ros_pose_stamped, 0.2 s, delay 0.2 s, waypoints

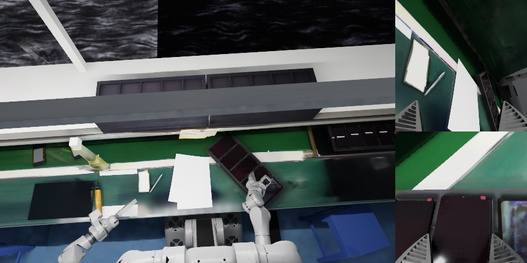R 392 -329 49, 53 -29 -80, -69 -69 -21, 75. L 271 383 138, 67 -66 -34, -1 -47 88, 104. Camera 52 24 1540, 40 -1 -91, -5 -100 -1
right_pose: {position: {x: 0.3920, y: -0.3289, z: 0.0487}, orientation: {x: 0.863, y: -0.393, z: 0.318, w: 0.025}}
right_gripper: {position: 0.0753}
left_pose: {position: {x: 0.2706, y: 0.3830, z: 0.1379}, orientation: {x: 0.799, y: 0.180, z: 0.309, w: 0.484}}
left_gripper: {position: 0.1040}

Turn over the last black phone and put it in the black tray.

right_pose: {position: {x: 0.3913, y: -0.3294, z: 0.0478}, orientation: {x: 0.862, y: -0.394, z: 0.318, w: 0.025}}
right_gripper: {position: 0.0828}
left_pose: {position: {x: 0.2704, y: 0.3821, z: 0.1388}, orientation: {x: 0.798, y: 0.181, z: 0.306, w: 0.486}}
left_gripper: {position: 0.1046}
